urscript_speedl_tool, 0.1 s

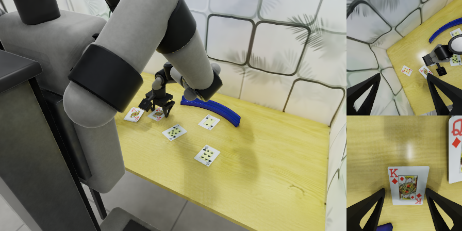R -61 632 809, 0 100 1, -82 -1 58, 75. L -154 242 843, 29 80 52, 48 35 -80, 89. Camera 644, 0 63 78, 100 0 0

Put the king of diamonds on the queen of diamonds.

speedl(in_tool([-0.002, -0.009, -0.007, 0.01, -0.04, 0.06]), a=5) # right
rq_move(41) # right
speedl(in_tool([0.000, 0.000, 0.000, 0.00, 0.00, 0.00]), a=5) # left
rq_move(2) # left
